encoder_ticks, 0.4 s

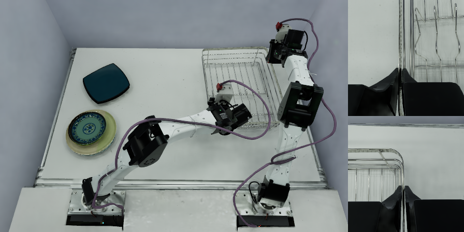R joints -13 140 124 -23 -15 -8, 634 -410 107, 78 8 -62, 6 -100 -6, 4. L joints -64 139 120 -46 -54 -50, 344 -121 102, 84 13 -52, 6 -99 -15, 5. Camera -164 16 962, 49 1 -87, 1 -100 0
1900,3646,3459,1791,1881,1963,4,1319,3627,3414,1525,1428,1483,5

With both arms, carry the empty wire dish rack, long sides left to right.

1900,3633,3496,1741,1884,1965,0,1322,3598,3433,1496,1430,1497,0
